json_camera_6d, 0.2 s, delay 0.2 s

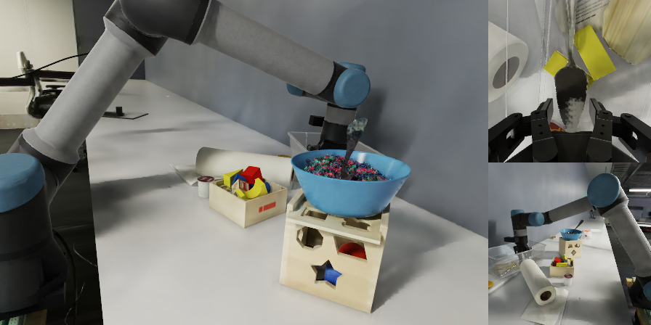R 223 42 895, -15 95 29, 96 7 26, 46. Camera 350, 5 -95 -31
{"arm": {"position": [0.223, 0.042, 0.895], "rotation": [-0.229, -0.316, 0.921, 0.962, 0.070, 0.263], "gripper": 0.046}}

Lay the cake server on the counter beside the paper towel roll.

{"arm": {"position": [0.222, 0.046, 0.896], "rotation": [-0.226, -0.316, 0.922, 0.962, 0.076, 0.262], "gripper": 0.046}}
